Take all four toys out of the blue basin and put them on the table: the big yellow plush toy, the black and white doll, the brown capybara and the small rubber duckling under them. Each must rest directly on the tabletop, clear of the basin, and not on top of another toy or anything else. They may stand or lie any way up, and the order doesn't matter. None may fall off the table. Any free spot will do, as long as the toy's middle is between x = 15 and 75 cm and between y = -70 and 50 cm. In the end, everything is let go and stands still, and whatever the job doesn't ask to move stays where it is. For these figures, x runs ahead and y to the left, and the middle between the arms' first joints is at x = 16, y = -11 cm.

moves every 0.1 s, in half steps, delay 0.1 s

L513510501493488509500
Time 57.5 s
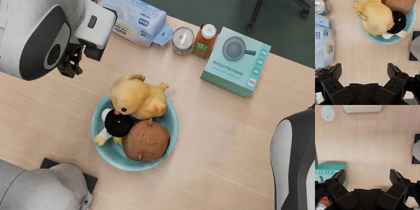C579 R577676270499600500464499407085e534593159 L459675314501600499467500406085e417593203

L529518502486478518500
L542528503476468528500
L550534509470464535500
L554540518467462536500
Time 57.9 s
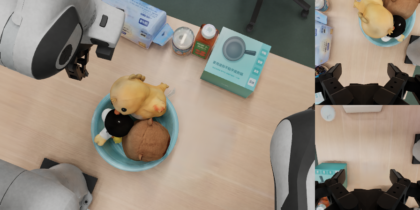C579 R577676270499600500464499407085e534593159 L462676312496600495477494403085e420591207

L552542523465460537500
L549542527465460537500
L548540525465460537500
L548538525467460536500
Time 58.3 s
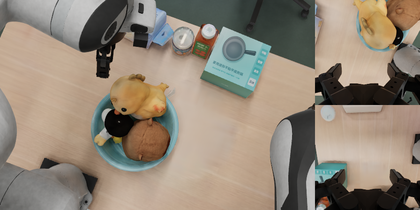C579 R577676270499600500464499407085e534593159 L470681313483596479498479402085e429586223

L547536523467462536500
L547536523469462537500
L548534520469462537500
L548536520469462537500
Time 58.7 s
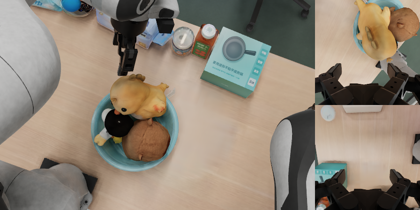C579 R577676270499600500464499407085e534593159 L477686314474588461522466408085e437585243

L550536520469462537500
L553538516468462535500
L556538513466460534500
L559540508468460534500
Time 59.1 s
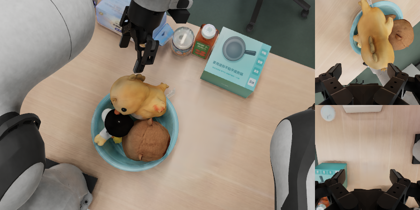C579 R577676270499600500464499407085e534593159 L482690315468577445545461419085e444589261

L557538504469462531500
L548530503475470524500
L535526495479478519500
L524520491484484515500
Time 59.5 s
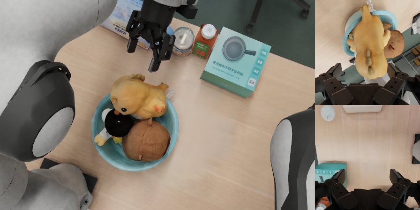C579 R577676270499600500464500407085e534593159 L489696315469566431563459433085e449596275

L518514487487488511500
L516512485490488508500
L514512486490490508500
L513514484490490508500
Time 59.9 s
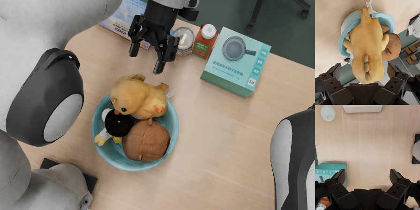C579 R577676270499600500464500407085e534593159 L490698314470561427568460438085e450599279

L511516483490490508500
L511516485492492507500
L508512488491494505500
L507508491493494505500
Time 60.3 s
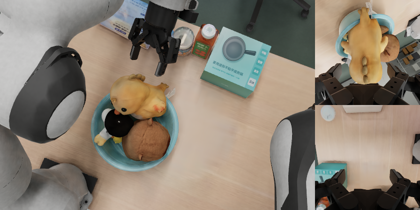C579 R577676270499600500464500407085e534593159 L491700313471559425570460441085e451600280

L508506493493494505500
L508504493495496504500
L508504493494496502500
L507504495494498502500
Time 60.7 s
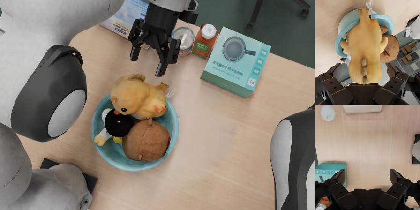C579 R577676270499600500464500407085e534593159 L491700312471558424571460442085e451600280

L506504498
L503502501
L503500503
L501498504
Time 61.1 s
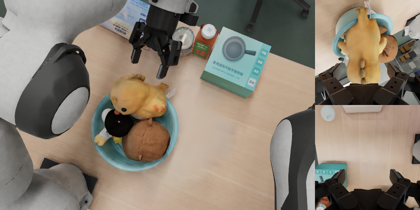C579 R577676270499600500464500407085e534593159 L492701311471556423572460444085e452601281

L501496504
hold
hold
hold
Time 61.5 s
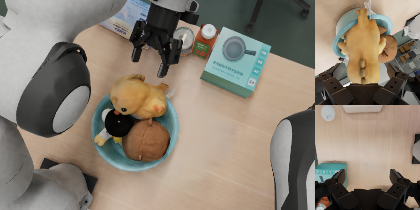C579 R577676270499600500464500407085e534593159 L492701312471556423572460444085e452601282

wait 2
L490516480503500501500
L485526465
L480536454505500502500
L482532458505498502500
L481526460506498500500
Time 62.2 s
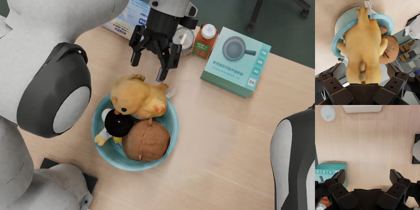C579 R577676270499600500464500407085e534593159 L491704309470555422573460444085e452601282

L482518464508498499500
L481514467507500497500
L482510468507500497500
L484508470507500497500
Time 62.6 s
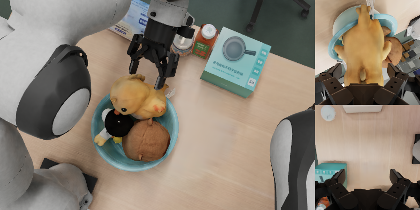C579 R577676270499600500464500407085e534593159 L490707305470555422573461444085e452601281

L485508471507500497500
L485508471509500496500
L486508473509500496500
L486506475507500495500
